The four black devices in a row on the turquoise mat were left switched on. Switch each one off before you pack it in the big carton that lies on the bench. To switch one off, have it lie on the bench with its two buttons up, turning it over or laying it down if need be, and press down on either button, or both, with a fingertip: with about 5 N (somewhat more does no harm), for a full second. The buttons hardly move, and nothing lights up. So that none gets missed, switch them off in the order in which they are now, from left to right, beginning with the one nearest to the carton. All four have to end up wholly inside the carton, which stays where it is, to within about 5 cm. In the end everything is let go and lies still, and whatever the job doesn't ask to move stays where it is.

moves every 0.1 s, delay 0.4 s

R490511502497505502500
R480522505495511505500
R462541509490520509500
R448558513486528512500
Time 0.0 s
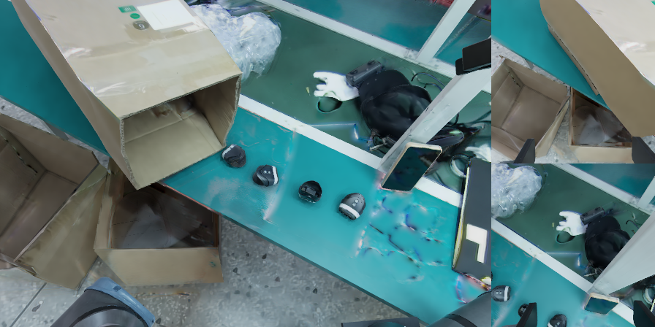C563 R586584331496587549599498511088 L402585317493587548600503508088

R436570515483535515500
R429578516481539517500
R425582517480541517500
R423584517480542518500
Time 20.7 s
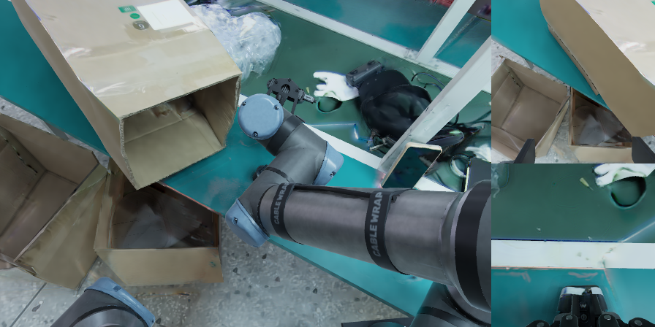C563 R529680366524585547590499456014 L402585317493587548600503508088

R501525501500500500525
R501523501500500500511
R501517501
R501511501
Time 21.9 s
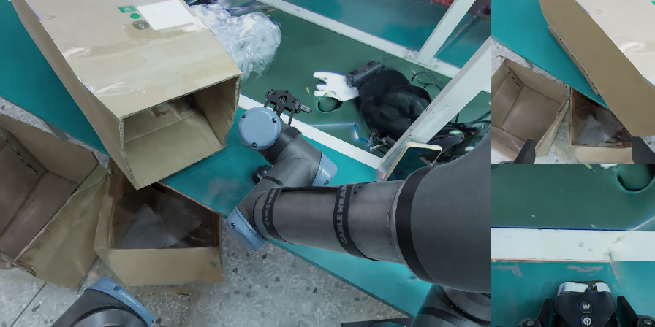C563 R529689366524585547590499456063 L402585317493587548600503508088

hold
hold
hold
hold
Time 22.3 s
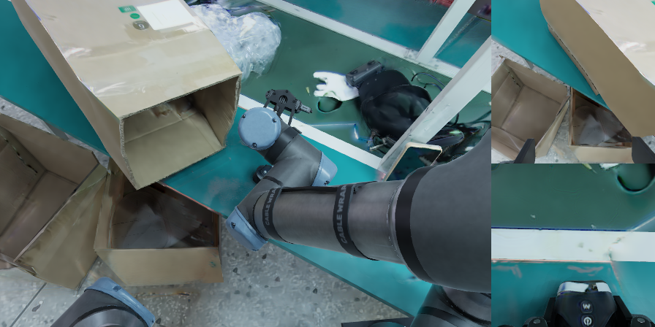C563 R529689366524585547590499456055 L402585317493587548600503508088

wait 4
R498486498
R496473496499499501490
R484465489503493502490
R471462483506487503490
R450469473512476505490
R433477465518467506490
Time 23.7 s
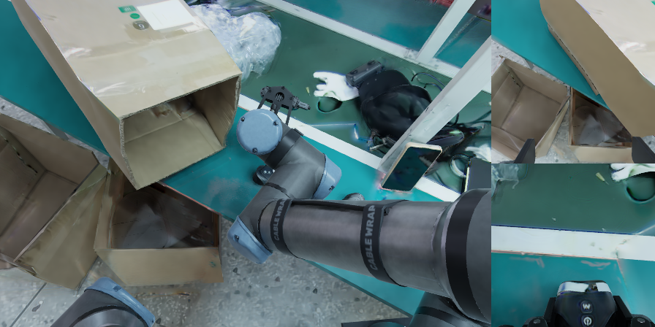C563 R523680363516583554594504466055 L402585317493587548600503508088

R405491471524457507490
R407493489522462506490
R415496520516473504490
R421498546511482503490
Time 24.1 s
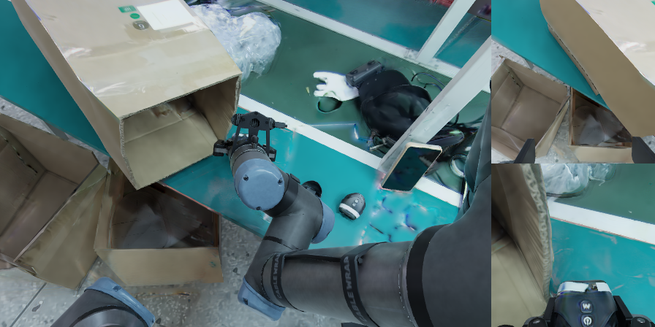C563 R501677353488571570599513503055 L402585317493587548600503508088

R428501567506489502490
R433502581503495501490
R441504581502497500490
R447506578
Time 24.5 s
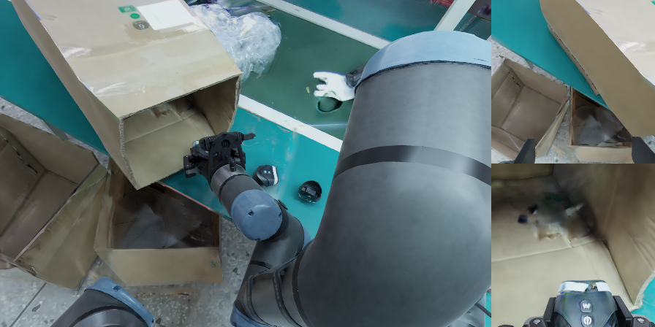C563 R479675350461556573592515537055 L402585317493587548600503508088

R459512561
R469518546
R480516529
R489513517
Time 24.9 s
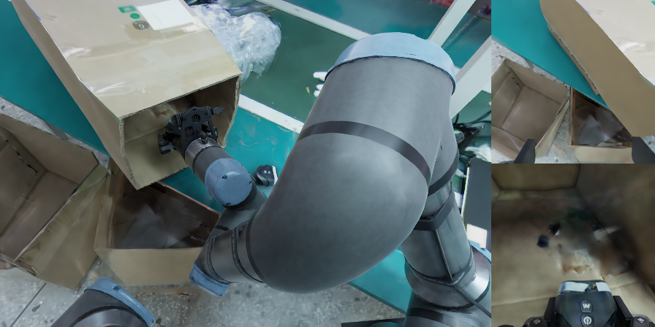C563 R464675364456553572589515544055 L402585317493587548600503508088

R494508510
R498505505
R499504503
R500503502
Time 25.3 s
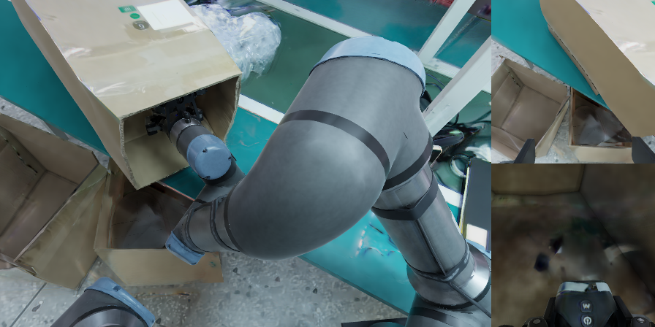C563 R453678379455552573588514544055 L402585317493587548600503508088

R500502501
hold
hold
hold
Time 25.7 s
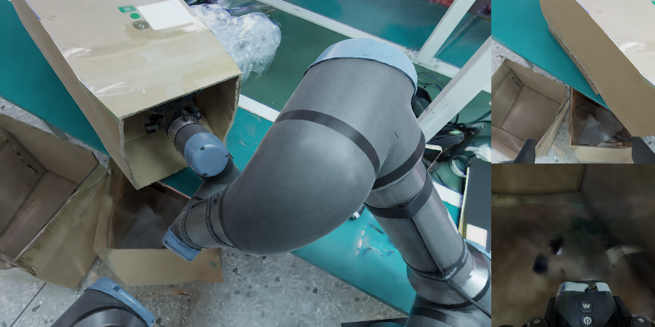C563 R452679380455552573588514544055 L402585317493587548600503508088

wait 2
R501500500500500500514
R501500500500500500512
R501500500500500500512
R500500500500500500512
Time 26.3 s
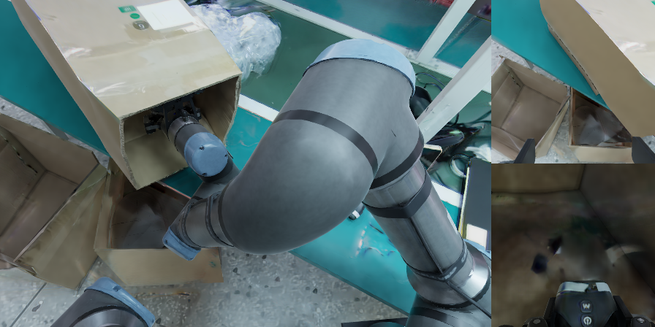C563 R452680381456553572589514544055 L402585317493587548600503508088

R500499500500500500511
hold
hold
hold
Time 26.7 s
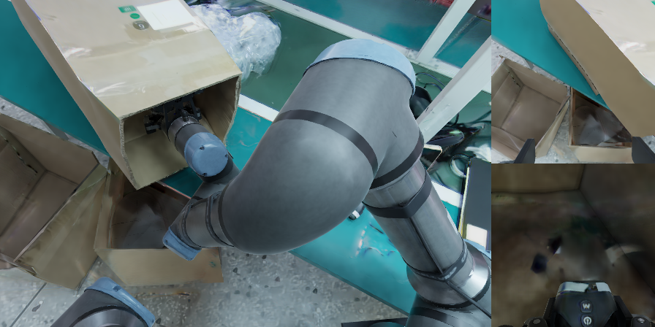C563 R452680381456553572589514544062 L402585317493587548600503508088

hold
hold
hold
hold
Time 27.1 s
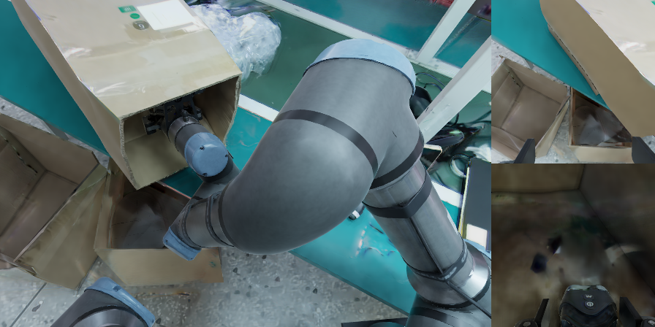C563 R452680381456553572589514544067 L402585317493587548600503508088

hold
R506498488
R513494476
R526490455500500500460
R536487437500500500460
R547487424500500500460
R554487416
R564489417499495498460
R571491420498490496461
R581494436496478490475
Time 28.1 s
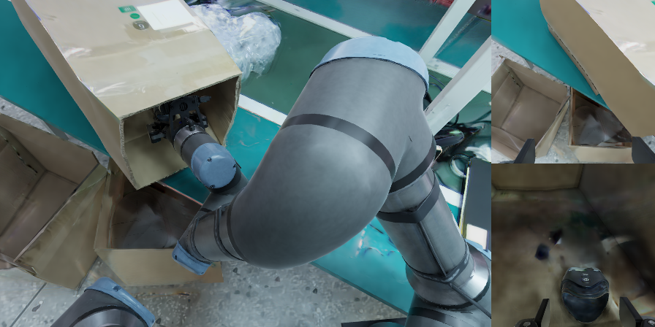C563 R458678372456553572589513544061 L402585317493587548600503508088

R588497450494468485475
R592500464493459481483
R594502473492454479500
R595503477492451478500
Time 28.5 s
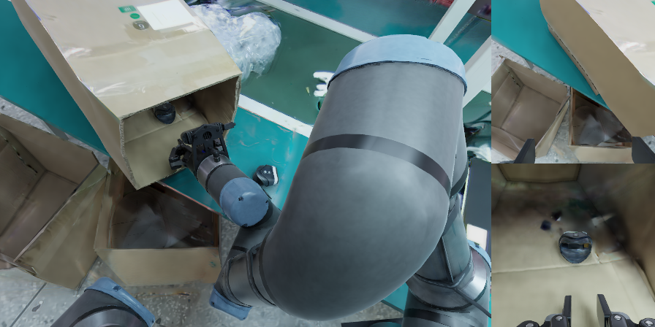C563 R472675352454554570587512547023 L402585317493587548600503508088

R595502479492450478500
R590501481492453480500
R585500483492455481498
R570499487493463485498
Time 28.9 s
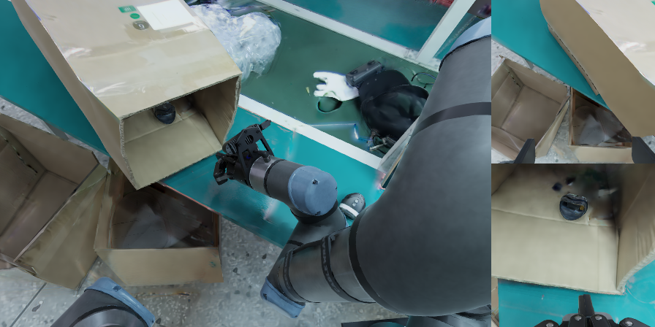C563 R494675343445566551570503571002 L402585317493587548600503508088

R557498489494470488498
R538498492496480493498
R523498495498488496498
R512499498499494498498
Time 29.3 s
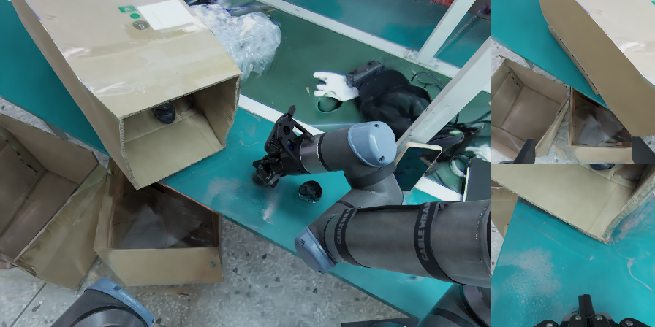C563 R513677339444578526541499591002 L402585317493587548600503508088

R505499499
R502499500
hold
hold
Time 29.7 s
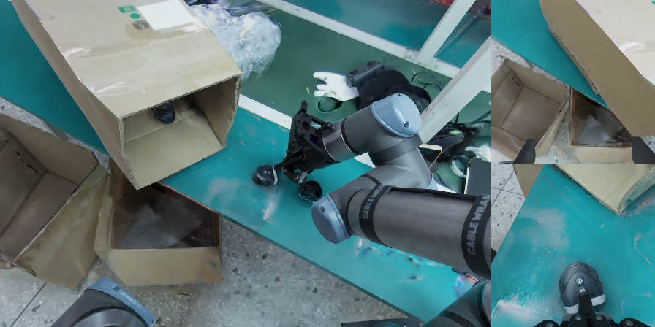C563 R526676336447585509517500598002 L402585317493587548600503508088

hold
hold
hold
R491502502
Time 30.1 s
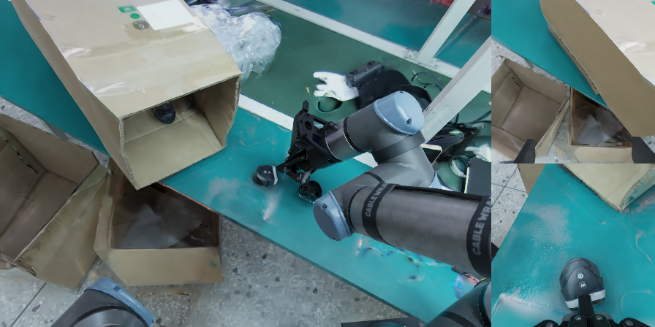C563 R527676336448585508516501599002 L402585317493587548600503508088

R483504503
R477507504
R473509504
R477511504
R481513503
R487511502
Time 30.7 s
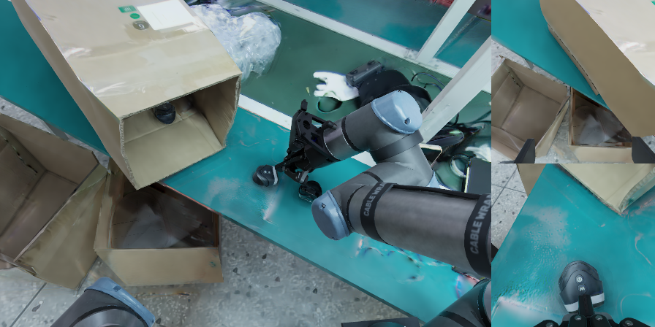C563 R526676337448585508516500599002 L402585317493587548600503508088

R492508501
R495505500
R498503500
R499502500
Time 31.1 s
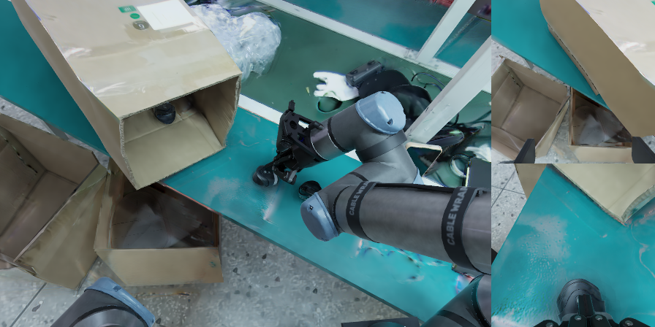C563 R520678338448585508516500599002 L402585317493587548600503508088

hold
hold
hold
R500501500
